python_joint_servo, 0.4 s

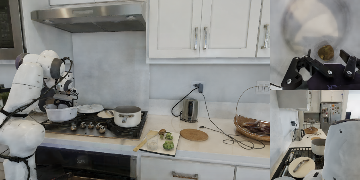R joints 38 22 26 -104 6 135 -7, 289 629 94, -12 29 -95, -89 40 24, 85. Camera 53 -810 489, 55 82 -16, 83 -55 0
arm.servo_j([0.670, 0.388, 0.450, -1.813, 0.102, 2.359, -0.130])
arm.gripper.move(0.085)

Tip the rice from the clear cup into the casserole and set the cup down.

arm.servo_j([0.557, 0.143, 0.450, -1.796, 0.198, 2.105, -0.229])
arm.gripper.move(0.086)
